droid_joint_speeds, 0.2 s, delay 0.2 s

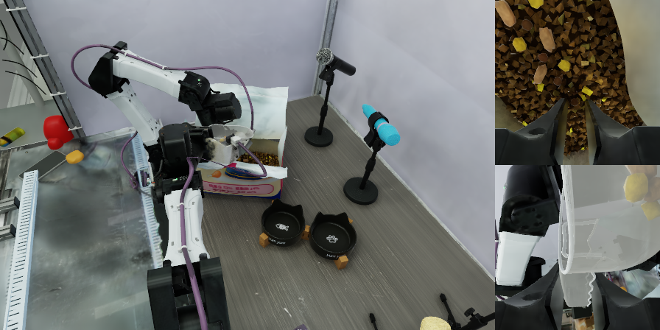R joints 81 71 55 5 20 85, 84 117 315, 46 87 -19, 4 -23 -97, 26. L joints -33 65 49 -55 4 14, 171 188 115, 22 -24 -94, -73 -68 1, 16. Camera 8 -529 843, 24 65 -72, 94 -34 0

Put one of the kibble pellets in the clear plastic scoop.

[0.00, 0.00, 0.00, 0.00, 0.00, 0.00, 1.00, -0.01, -0.01, -0.01, 0.00, 0.00, -0.01, 0.83]
